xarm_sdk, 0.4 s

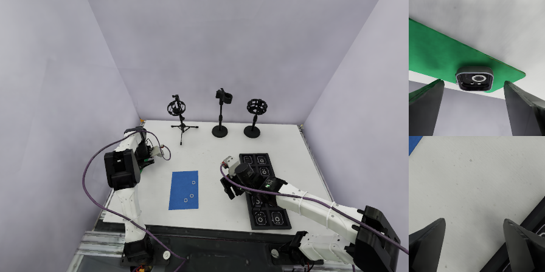R 249 -61 119, 54 44 -72, 63 -77 0, 63. L 423 441 29, -5 12 -99, -92 -40 -1, 67. Camera -77 43 832, 66 2 -75, 0 -100 -3
right.set_servo_cartesian([248.8, -60.9, 119.0, 179.9, -44.0, 39.4])
right.set_gripper_position(610)
left.set_servo_cartesian([422.9, 441.0, 29.1, -179.7, 7.6, -66.5])
left.set_gripper_position(644)

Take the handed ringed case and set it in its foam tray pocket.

right.set_servo_cartesian([248.7, -61.0, 118.8, 179.9, -44.0, 39.4])
right.set_gripper_position(619)
left.set_servo_cartesian([419.7, 444.3, 21.1, -180.6, 9.3, -67.1])
left.set_gripper_position(654)
